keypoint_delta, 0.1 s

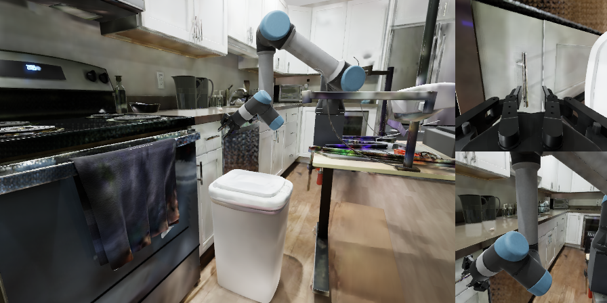R -26 177 1204, -68 63 37, 55 78 -30, 32. Camera 87, 0 23 97, 100 1 0

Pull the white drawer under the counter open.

R494494505501499499495493503
